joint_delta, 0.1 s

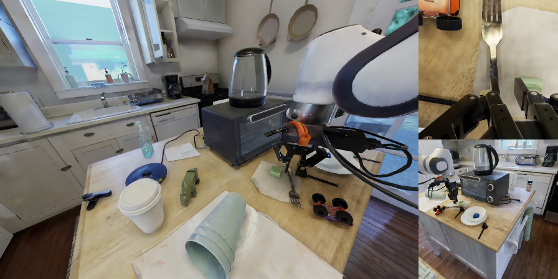R joints -3 12 5 -142 -3 154 69, 479 20 54, 1 0 -100, 90 43 1, 25. Camera 381 411 351, 71 -53 -47, -63 -77 -7

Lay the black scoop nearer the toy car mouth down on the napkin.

R497442507488522449485500
